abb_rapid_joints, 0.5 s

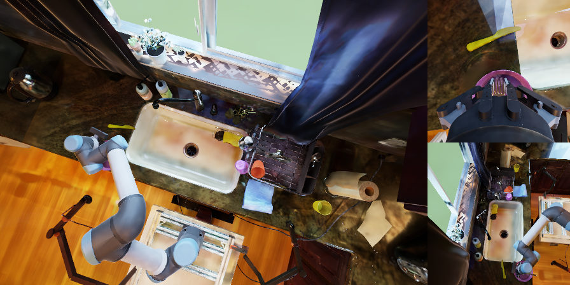R joints -129 -53 79 -121 -97 60, 377 627 56, 13 -3 -99, -16 -99 0, 23. Camera 396 -20 1271, 15 5 -99, 30 -95 0
MoveAbsJ [-129.2,-52.5,79.3,-120.7,-97.0,59.6], vmax, fine, tool0;
g_MoveTo 23.3;

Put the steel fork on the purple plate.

MoveAbsJ [-128.7,-51.6,79.8,-122.0,-97.0,60.1], vmax, fine, tool0;
g_MoveTo 0.0;
